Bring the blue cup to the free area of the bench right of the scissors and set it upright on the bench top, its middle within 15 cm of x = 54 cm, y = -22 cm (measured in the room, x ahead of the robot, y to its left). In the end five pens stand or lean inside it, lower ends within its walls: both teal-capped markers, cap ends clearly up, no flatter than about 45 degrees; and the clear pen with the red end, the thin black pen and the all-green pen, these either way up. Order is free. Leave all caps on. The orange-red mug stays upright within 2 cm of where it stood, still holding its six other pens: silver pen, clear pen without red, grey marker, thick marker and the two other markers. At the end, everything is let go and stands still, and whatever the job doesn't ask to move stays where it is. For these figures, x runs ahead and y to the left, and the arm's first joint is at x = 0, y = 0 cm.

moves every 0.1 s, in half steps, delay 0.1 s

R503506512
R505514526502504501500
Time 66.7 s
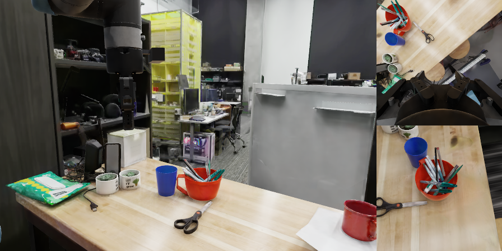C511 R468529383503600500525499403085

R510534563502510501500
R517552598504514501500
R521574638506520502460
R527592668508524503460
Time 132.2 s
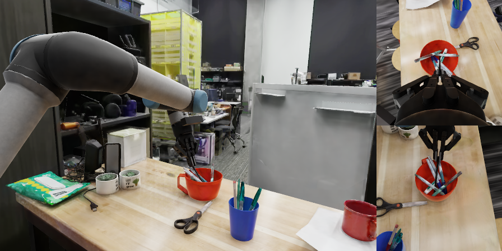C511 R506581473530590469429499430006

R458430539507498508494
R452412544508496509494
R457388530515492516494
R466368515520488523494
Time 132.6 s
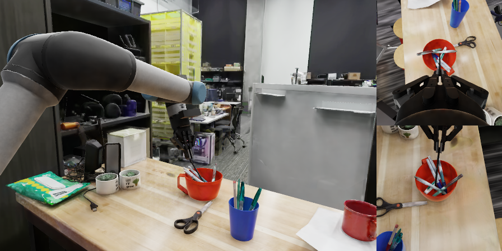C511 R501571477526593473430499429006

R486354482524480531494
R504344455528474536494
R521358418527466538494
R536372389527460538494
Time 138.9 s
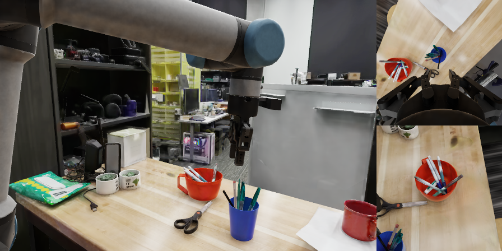C511 R532551403496600500504500400050

R484474508502498491500
R488484506
R492488504
R495492504
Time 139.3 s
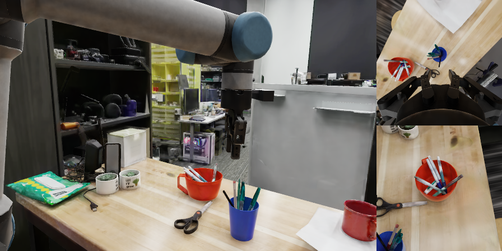C511 R530549404499600500504500400050

R495494504
R496494505
R498496503
R499498502
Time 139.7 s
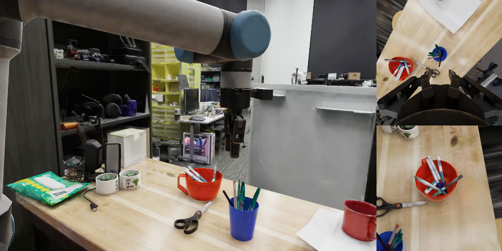C511 R530548404500600500505500400050

hold
hold
hold
hold
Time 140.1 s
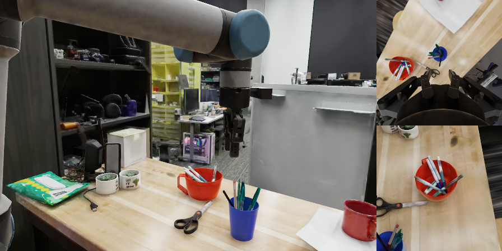C511 R530548405500600500505500400050

hold
hold
hold
hold
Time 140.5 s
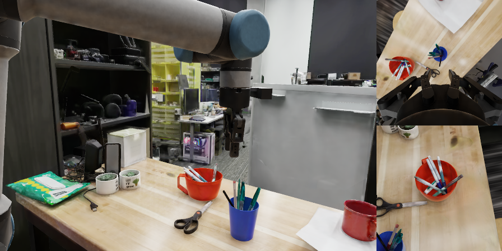C511 R530548405500600500505500400050

hold
hold
hold
hold
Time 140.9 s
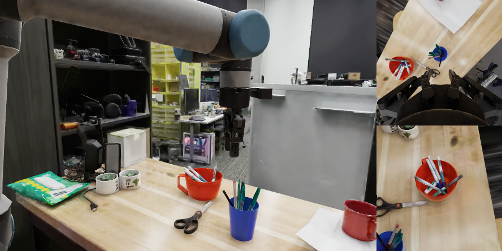C511 R530548405500600500505500400050

done
